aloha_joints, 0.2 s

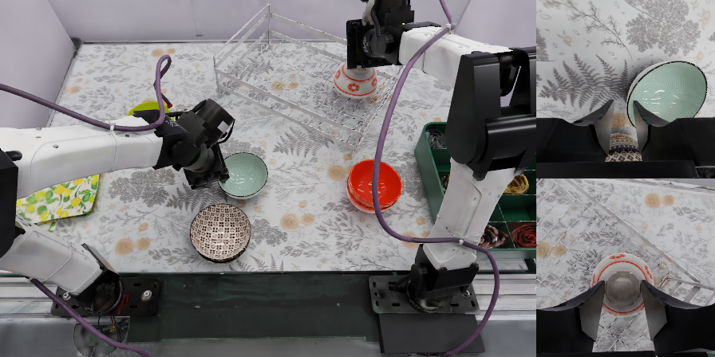R joints 8 112 85 -12 2 1, 527 -232 132, 77 7 -63, 11 -99 2, 49. L joints -42 86 50 -32 -15 -57, 238 109 58, 43 -5 -90, 26 -95 18, 27. Camera -136 -8 706, 50 0 -87, 0 -100 0
[-0.739, 1.504, 0.871, -0.565, -0.255, -0.991, 0.31, 0.144, 1.962, 1.482, -0.209, 0.032, 0.012, 0.57]

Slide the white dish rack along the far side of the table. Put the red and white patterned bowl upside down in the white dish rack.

[-0.739, 1.503, 0.877, -0.561, -0.243, -0.996, 0.20, 0.145, 1.985, 1.469, -0.193, 0.033, 0.012, 0.09]
